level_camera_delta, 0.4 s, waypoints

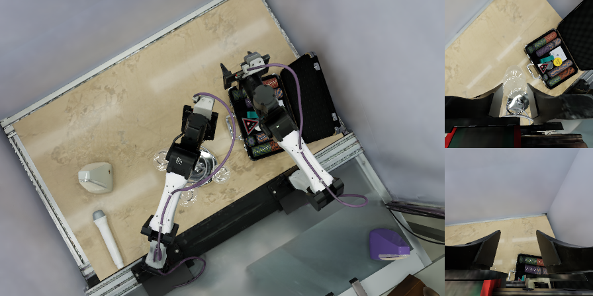R 49 1194 336, -44 16 89, 90 5 43, 88. L -59 1317 170, 18 72 67, 97 -3 -23, 56. Camera 1572, 1 100 6, 100 -1 0

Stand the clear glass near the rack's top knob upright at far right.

R500500500 L500494502503500500488
